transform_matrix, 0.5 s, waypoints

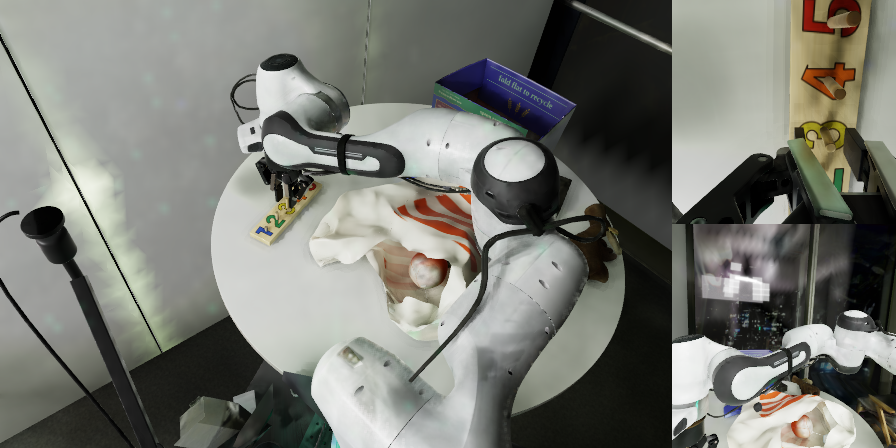R 457 434 40, -2 -1 -100, -9 -100 1, 33. Camera -213 -4 868, 60 28 -75, 44 -90 2
matrix: 0.996 -0.086 -0.017 0.457 -0.086 -0.996 -0.008 0.434 -0.016 0.009 -1.000 0.040; gripper: 0.033

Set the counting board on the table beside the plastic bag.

matrix: 0.996 -0.086 -0.023 0.456 -0.086 -0.996 -0.008 0.434 -0.022 0.010 -1.000 0.033; gripper: 0.034
